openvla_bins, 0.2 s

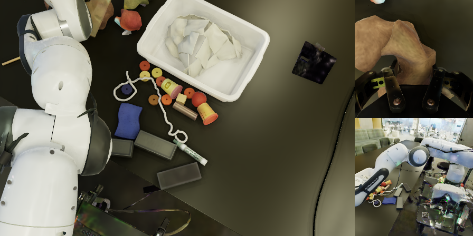R -321 -335 1121, -7 -3 100, -41 91 0, 58. Camera 1029, 0 -29 -96

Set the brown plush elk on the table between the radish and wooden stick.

128 127 128 128 128 128 52
